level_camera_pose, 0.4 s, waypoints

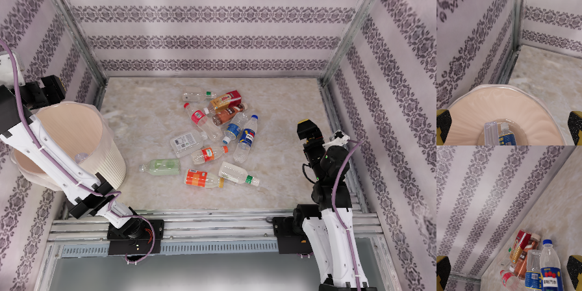R 308 679 445, -10 15 98, 49 87 -8, 92. L -463 484 433, -26 56 79, 94 -2 33, 92. Camera 950, 2 87 49, 100 -2 0
R577670361490515598549587492092 L384621358474556579594498533092

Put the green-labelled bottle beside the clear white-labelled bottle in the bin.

R578671361492518598551585489093 L383622359472557577594499534093
